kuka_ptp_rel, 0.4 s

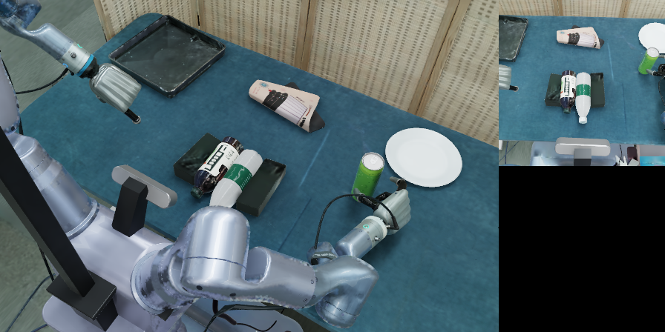R joints 29 -106 33 -52 -57 49 24, 528 -300 75, 60 80 -1, 80 -60 1, 88, tips -38 81 127, -46 155 134, -49 80 93, -60 80 76, -71 82 58. L joints -64 -46 25 -80 136 64 -2, 332 323 172, -1 26 -97, 6 -96 -26, 88, tips 21 70 139, 34 147 151, 41 67 105, 50 71 82, 65 73 70. Camera -212 -408 1060, 51 33 -80, 54 -84 0

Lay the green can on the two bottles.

R: PTP_REL {A1 2.71, A2 -2.41, A3 0.78, A4 3.11, A5 1.04, A6 -0.18, A7 -0.85}
R: GRIP(49.1)
R: SET_thumb({thumb_x 3.7, thumb_y 9.9, thumb_z -8.3})
R: SET_index({index_x -2.2, index_y -17.6, index_z 0.4})
L: GRIP(93.5)
